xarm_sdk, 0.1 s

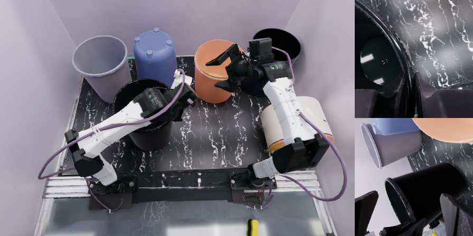R 355 -131 324, 57 57 -59, -38 -46 -81, 88. L 220 28 271, 63 -16 -76, -33 -94 -8, 11. Camera -160 20 937, 47 0 -88, -2 -100 -1
right.set_servo_cartesian([355.2, -131.4, 324.1, -126.1, -2.6, -43.2])
right.set_gripper_position(850)
left.set_servo_cartesian([220.1, 28.4, 270.8, -174.0, -40.5, -23.5])
left.set_gripper_position(106)

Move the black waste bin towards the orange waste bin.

right.set_servo_cartesian([323.9, -131.6, 300.3, -131.0, 8.2, -45.2])
right.set_gripper_position(843)
left.set_servo_cartesian([222.7, 4.1, 289.1, -170.8, -43.3, -23.3])
left.set_gripper_position(0)
